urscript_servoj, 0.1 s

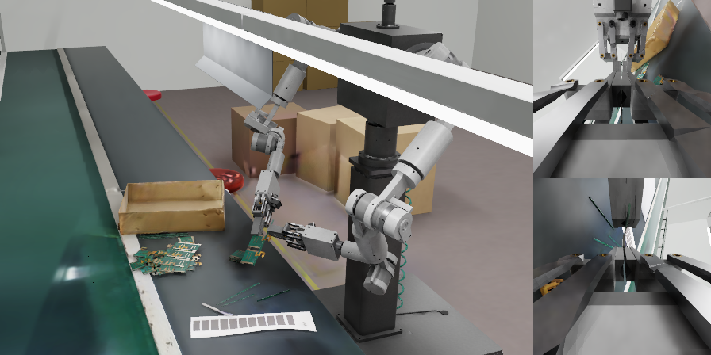R joints 121 -86 -133 -88 18 41 -70, 388 82 129, 49 72 -50, 40 33 86, 2. L joints 44 68 50 -84 73 92 -88, 344 110 140, 63 -77 0, -40 -33 -85, 0. Camera 934 1677 917, -32 -88 -34, -94 34 0
servoj([2.1148, -1.4949, -2.3162, -1.5302, 0.3121, 0.7080, -1.2166]) # right
rq_move(248) # right
servoj([0.7757, 1.1921, 0.8659, -1.4634, 1.2767, 1.6082, -1.5349]) # left
rq_move(254) # left

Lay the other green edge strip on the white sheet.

rq_move(255) # right
rq_move(255) # left
